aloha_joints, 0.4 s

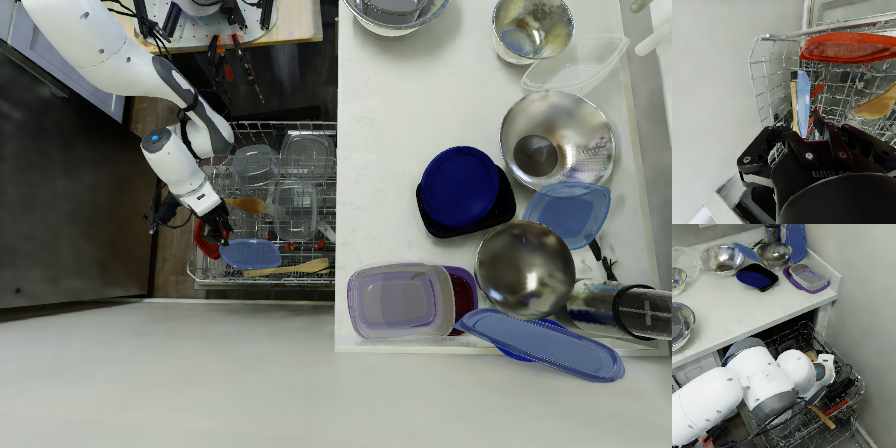R joints -14 59 13 -104 -18 193 -78, 723 18 -178, 53 14 -84, -85 10 -52, 48. Camera 859 327 752, -15 2 -99, 9 100 0
[-0.253, 1.022, 0.219, -1.810, -0.317, 3.375, -1.354, 0.54]

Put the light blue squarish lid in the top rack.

[-0.322, 0.804, 0.272, -2.085, -0.345, 3.399, -1.343, 1.00]
